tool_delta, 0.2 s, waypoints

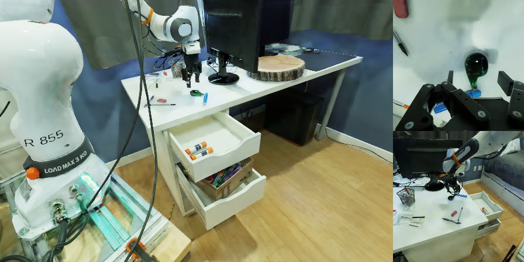R -49 368 969, -2 100 1, 55 1 84, 75. Camera 432, -5 57 82, 100 9 0

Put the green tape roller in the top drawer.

R500505501499498501499
